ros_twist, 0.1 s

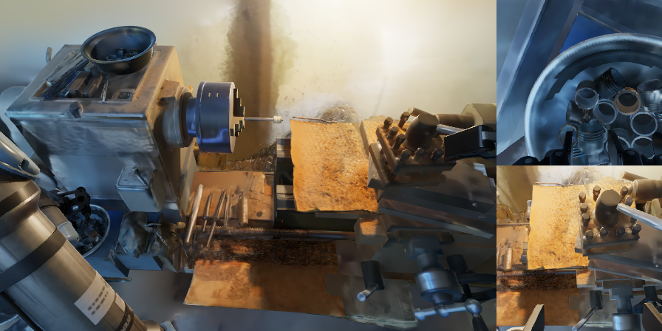R 383 -315 435, 50 -2 -87, -3 -100 0, 88. L 500 587 -67, 26 16 -95, -83 -46 -30, 35. Camera 89 -4 758, 63 5 -77, 6 -100 -2

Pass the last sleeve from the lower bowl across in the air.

right_twist: {linear: {x: 0.000, y: 0.000, z: 0.000}, angular: {x: 0.00, y: 0.00, z: 0.00}}
right_gripper: {position: 0.088}
left_twist: {linear: {x: 0.014, y: 0.009, z: -0.043}, angular: {x: 0.00, y: 0.00, z: 0.00}}
left_gripper: {position: 0.036}
